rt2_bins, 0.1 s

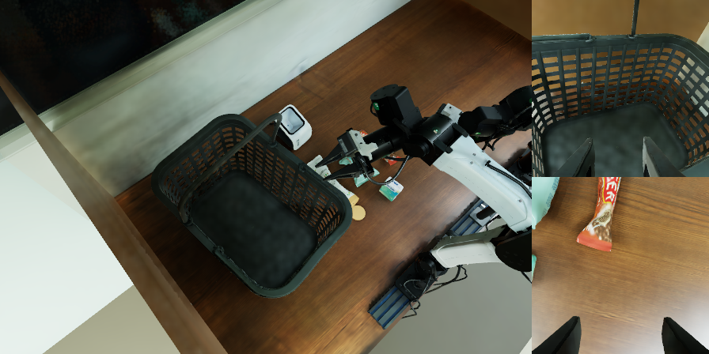R 217 -2 164, 45 9 -89, 20 -98 1, 48. L 309 406 352, 33 88 -35, 94 -27 19, 30. Camera 121 720 1011, 35 -28 -89, -64 -77 -1

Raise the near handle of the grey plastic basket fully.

0 128 128 128 128 128 128 131 119 134 126 121 131 134 178
